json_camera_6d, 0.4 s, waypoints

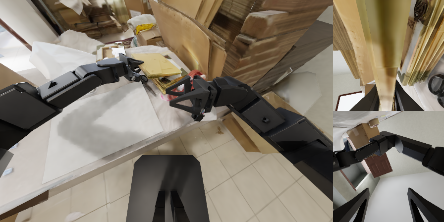R 14 -39 249, -99 13 -10, 16 63 -76, 59. L -124 -231 462, 68 -47 57, -17 65 74, 20. Base. Camera 438, 2 -50 -86
{"right": {"position": [0.014, -0.039, 0.249], "rotation": [0.040, 0.766, 0.642, 0.159, 0.629, -0.761], "gripper": 0.059}, "left": {"position": [-0.124, -0.231, 0.462], "rotation": [0.718, 0.594, -0.363, -0.167, 0.653, 0.739], "gripper": 0.020}, "base": [0.000, 0.000, 0.000]}

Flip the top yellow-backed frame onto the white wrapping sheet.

{"right": {"position": [0.014, -0.039, 0.249], "rotation": [0.041, 0.766, 0.641, 0.159, 0.629, -0.761], "gripper": 0.060}, "left": {"position": [-0.144, -0.223, 0.436], "rotation": [0.665, 0.519, -0.537, -0.084, 0.766, 0.637], "gripper": 0.006}, "base": [0.000, 0.000, 0.001]}
